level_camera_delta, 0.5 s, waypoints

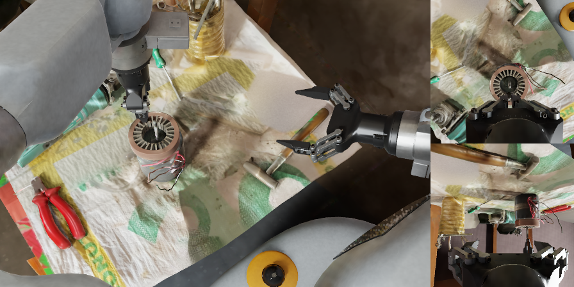R 122 792 464, -88 31 35, -37 0 -93, 101. L -122 795 463, 1 100 0, 4 0 -100, 8. Camera 962, 0 89 46, 100 0 0

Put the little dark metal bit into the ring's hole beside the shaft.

R500500500500500500501 L500497499500502501492
